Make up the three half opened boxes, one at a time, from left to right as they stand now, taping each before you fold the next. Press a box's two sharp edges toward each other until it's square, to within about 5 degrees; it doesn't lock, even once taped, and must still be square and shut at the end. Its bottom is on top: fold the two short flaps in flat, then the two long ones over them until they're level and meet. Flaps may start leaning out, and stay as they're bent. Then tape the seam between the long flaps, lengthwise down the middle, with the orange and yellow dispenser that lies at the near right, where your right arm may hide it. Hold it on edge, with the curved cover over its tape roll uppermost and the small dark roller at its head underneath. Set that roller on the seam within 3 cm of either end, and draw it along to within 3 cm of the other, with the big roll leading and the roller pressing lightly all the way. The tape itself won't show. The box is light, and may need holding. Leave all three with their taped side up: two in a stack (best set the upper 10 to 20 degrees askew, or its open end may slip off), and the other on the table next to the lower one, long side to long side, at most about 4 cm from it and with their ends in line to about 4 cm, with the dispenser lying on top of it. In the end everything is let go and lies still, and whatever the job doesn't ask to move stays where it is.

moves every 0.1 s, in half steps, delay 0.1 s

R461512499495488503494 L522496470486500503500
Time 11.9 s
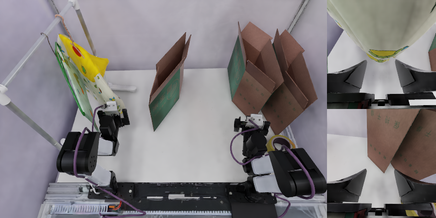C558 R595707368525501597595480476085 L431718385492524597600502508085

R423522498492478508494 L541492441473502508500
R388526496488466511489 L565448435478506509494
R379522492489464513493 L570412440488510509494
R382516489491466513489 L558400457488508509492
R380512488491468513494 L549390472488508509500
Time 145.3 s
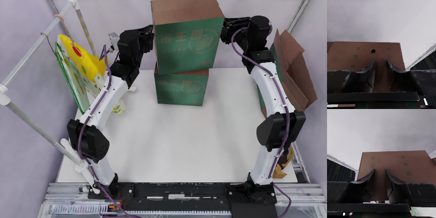C558 R552625435470506595499600494031 L482625426509505599500400505031

R509496486501480496500 L480500484499512502500
R523496494501486496500 L466496486499506502500
R520496497501490496500 L473494484
R516494498501494496500 L478488485
R506496499501496496500 L490488482
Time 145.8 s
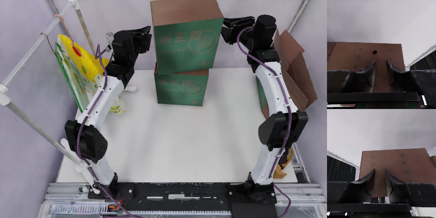C558 R555625434463505593500600494031 L479626427515506599500400506031

R498498499501494496500 L495488481
R500498498501496496500 L495490481
R500498500503496495500 L494490483
L494490483
L495494489
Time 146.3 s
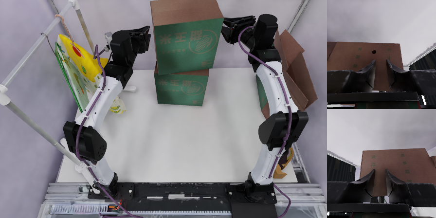C558 R554625433461506592501600494031 L479625425516505599500400505031

L497504497
L501512504
L501516506
L501512506
L499510506
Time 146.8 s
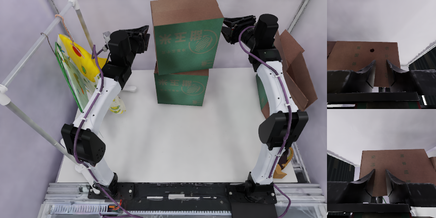C558 R555625434460506592502600495031 L478624423516505599501400505031

L501506506
L501506506
L501506506
L501506506
L501506506
L501506506
L501504504
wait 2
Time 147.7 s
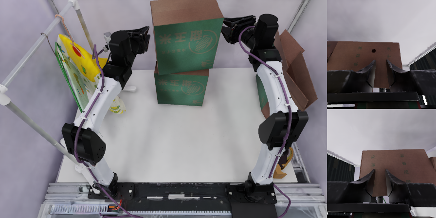C558 R555625434460506592502600495031 L478625424516506599502400506031

L498496500
L498496500
L498496500
R528516495499502480500 L480516484500498516500
R555536491500502459500 L462534468500496533500
R590542472503508434500 L466566436496496550500
R609540456505510417500 L477566403497500558500
R610530435504508406500 L494558382501504564500
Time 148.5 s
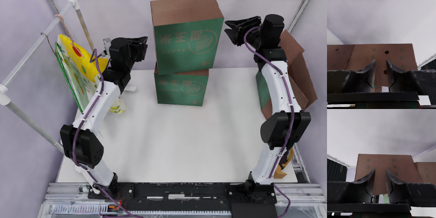C558 R564630434465512593519598494031 L474638421513516598517402513031

R606518419507506400500 L502558378503504565500
R609514414504506396506 L511570384501506566500
R614522419502508395506 L509586393500506568500
R618532427497510394506 L507592400500506568504
R621536430493510395500 L505592402502506567500
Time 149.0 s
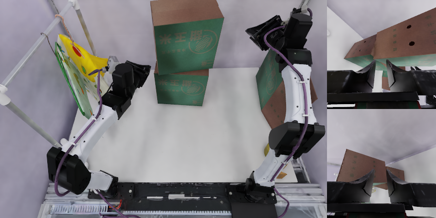C558 R585631423481522596568574497036 L476656398513526596554417515031

R621536430489510394500 L505590402503508565505
R621530428487508394500 L506588404505508563500
R617536429482506399505 L504588406505510563500
R612544428477506405505 L503588409505510563500
R596558436472504418505 L501590409507512562500
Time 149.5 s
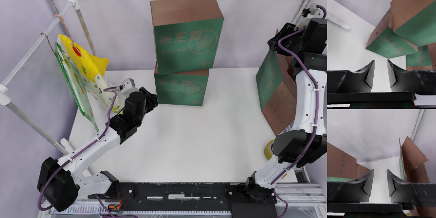C558 R608635413502530595597523490040 L481678378513535593583445509036

R579568444469502431500 L499592410507514562500
R553560456473500449500 L499594410508516560500
R537550465479500464500 L499594410508518558500
R520528473487500479500 L495586417508518552500
R510510475493500487500 L493576426509518545500
